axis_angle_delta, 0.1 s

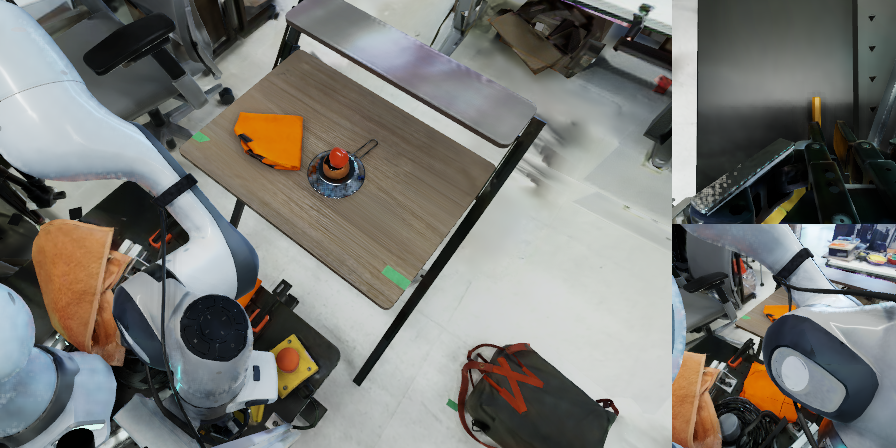R 115 -176 84, -32 5 -95, -4 100 7, 15. Camera 224 -349 850, 35 29 -89, 65 -76 1

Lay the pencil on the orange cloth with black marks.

position: -0.6 -0.1 -0.4; rotation: 0.57 -0.82 -0.01 0.5; gripper: 1.6
